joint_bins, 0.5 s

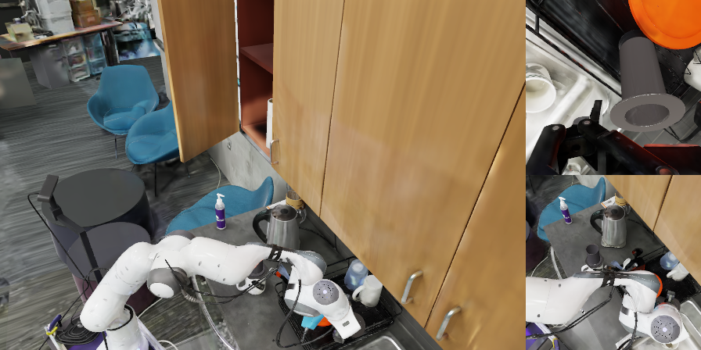R joints -59 36 5 -78 25 129 1, 512 -614 182, 46 -3 -89, 83 36 42, 88. Camera -252 -939 1341, 60 56 -57, 68 -73 0

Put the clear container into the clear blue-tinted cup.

131 138 127 137 126 128 130 255
